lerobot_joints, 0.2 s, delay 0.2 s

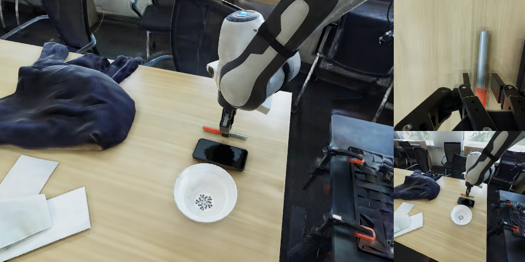R joints 7 30 -17 -131 23 158 -30, 507 -107 20, 0 0 -100, 0 100 0, 34. Camera 444 392 578, 20 -63 -75, -95 -30 0
{"j1.pos": 7.4, "j2.pos": 30.1, "j3.pos": -16.5, "j4.pos": -131.1, "j5.pos": 22.9, "j6.pos": 158.2, "j7.pos": -29.5, "grip.pos": 38}

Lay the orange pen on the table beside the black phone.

{"j1.pos": 7.8, "j2.pos": 30.1, "j3.pos": -16.8, "j4.pos": -131.0, "j5.pos": 22.8, "j6.pos": 158.1, "j7.pos": -29.3, "grip.pos": 38}
